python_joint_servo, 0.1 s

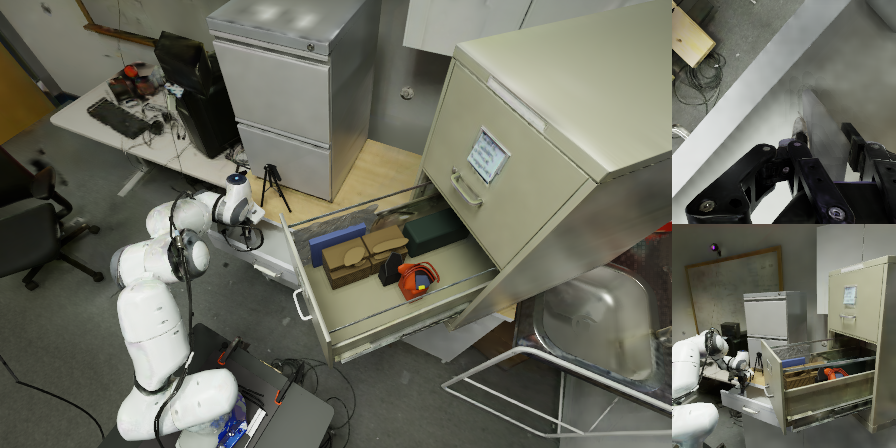R joints 45 44 -17 -96 24 133 59, 566 350 -63, -8 7 -99, 70 72 -1, 26. Camera 108 -350 1098, 49 28 -82, 50 -87 0
arm.servo_j([0.779, 0.771, -0.290, -1.680, 0.426, 2.324, 1.025])
arm.gripper.move(0.026)

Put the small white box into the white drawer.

arm.servo_j([0.772, 0.795, -0.278, -1.665, 0.437, 2.343, 1.017])
arm.gripper.move(0.000)
